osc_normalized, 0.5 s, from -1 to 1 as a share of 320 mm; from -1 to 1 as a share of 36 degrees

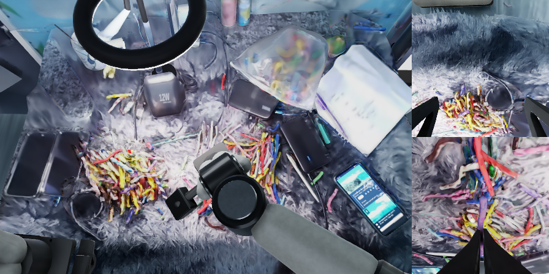R 466 -90 76, 10 -15 -98, 82 58 -1, 3. L 306 174 154, 3 -2 -100, 2 100 -2, 89. Camera 310 -79 683, 38 6 -92, 5 -100 -5

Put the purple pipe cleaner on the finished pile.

[0.070, 0.420, 0.036, 0.071, -0.104, -0.006, 1.00, 0.000, 0.000, 0.000, 0.000, 0.000, 0.000, -0.98]
